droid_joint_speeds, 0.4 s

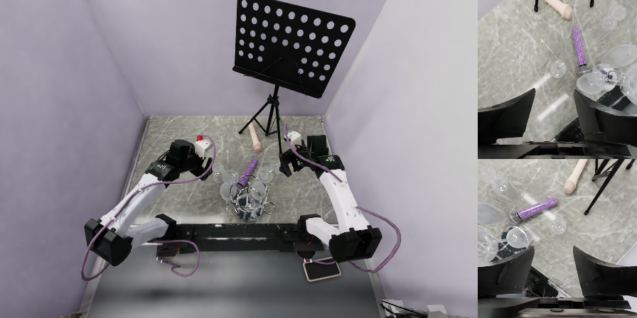R joints 6 61 60 -49 -23 -22, 255 -222 222, 56 45 -70, 61 -79 -2, 82. L joints -29 60 54 -35 10 8, 250 144 213, 58 -51 -64, -65 -76 1, 82. Camera -187 9 969, 53 -2 -85, -1 -100 2

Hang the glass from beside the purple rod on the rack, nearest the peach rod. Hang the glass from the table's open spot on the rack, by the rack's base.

[0.02, 0.06, -0.46, 0.55, 0.08, 0.08, 0.00, -0.05, 0.12, -0.49, 0.66, -0.04, -0.05, 0.02]
